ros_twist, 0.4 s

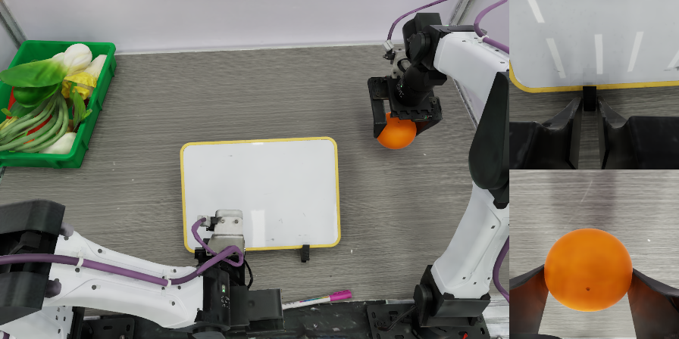R 378 -324 86, 26 -1 -97, 0 -100 1, 77. L 129 43 37, 85 -4 -53, -6 -100 -2, 13. Camera -120 -3 723, 54 -2 -84, -5 -100 -1

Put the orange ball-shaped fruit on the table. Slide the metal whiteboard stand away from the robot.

right_twist: {linear: {x: -0.091, y: -0.059, z: 0.028}, angular: {x: 0.01, y: 0.00, z: 0.01}}
right_gripper: {position: 0.036}
left_twist: {linear: {x: 0.000, y: 0.003, z: -0.001}, angular: {x: 0.00, y: 0.00, z: 0.00}}
left_gripper: {position: 0.000}
